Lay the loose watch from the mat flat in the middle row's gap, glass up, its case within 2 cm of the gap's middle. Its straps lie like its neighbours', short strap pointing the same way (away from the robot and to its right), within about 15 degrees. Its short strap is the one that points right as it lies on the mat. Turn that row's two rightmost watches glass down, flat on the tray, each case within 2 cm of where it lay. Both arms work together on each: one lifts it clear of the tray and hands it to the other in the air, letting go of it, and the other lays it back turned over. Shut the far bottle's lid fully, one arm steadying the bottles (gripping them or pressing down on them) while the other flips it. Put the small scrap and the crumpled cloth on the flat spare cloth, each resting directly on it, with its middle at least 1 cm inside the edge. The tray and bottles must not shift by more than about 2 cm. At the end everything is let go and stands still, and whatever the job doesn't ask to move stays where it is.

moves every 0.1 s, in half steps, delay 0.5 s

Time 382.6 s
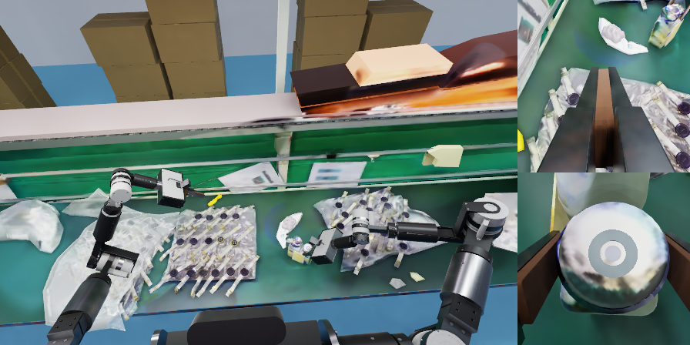C548 R546768376451582528549500587048e663678345 L439703402574563522528500404000e352722346

L530522500498504500500e518510503
L611578496496516502500e566534507
L700638475494528502500e620560505
L757666439496536502500e655572493
L764658405500538502500e662566480
L722622394502532500500e640550472
L640572422504520500500e590530477
L553526466502508500500e535510491
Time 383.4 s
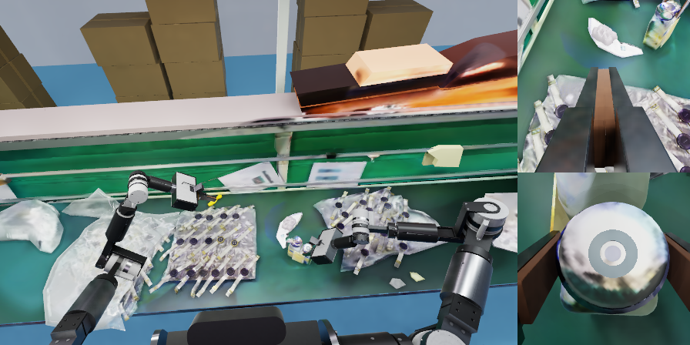C548 R546768376451582528549500587048e663678345 L457715402576564515520499402000e361726346

L509504493
hold
hold
hold
L520530503e515508493
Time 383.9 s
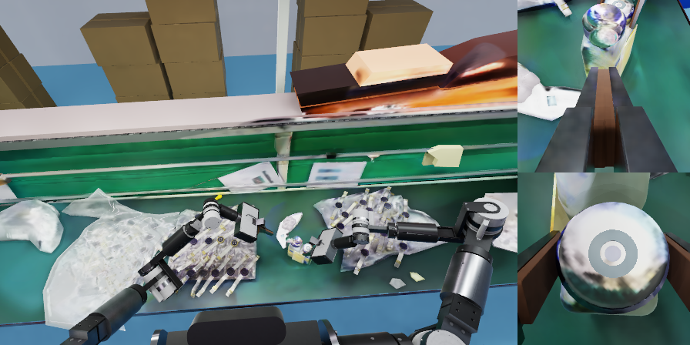C548 R546768376451582528549500587048e663678345 L509745382576564496495500400000e393739342

L558588506e538526479
L562598501e542528475
L528550496e521514487
L506510498
hold
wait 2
